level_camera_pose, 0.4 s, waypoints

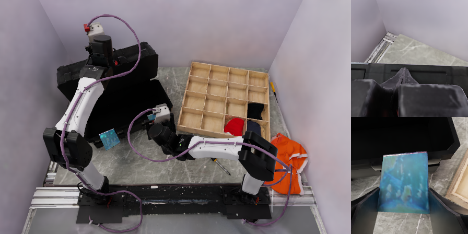R -67 807 450, -32 35 88, 94 2 33, 65. L -304 619 667, -44 29 85, 89 2 45, 0. Camera 956, 1 86 52, 100 -1 0
R483702362468535588594502533065 L424655417456529585589502545000

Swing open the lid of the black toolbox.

R485703364471536589595499531045 L419661428460538583590502543000
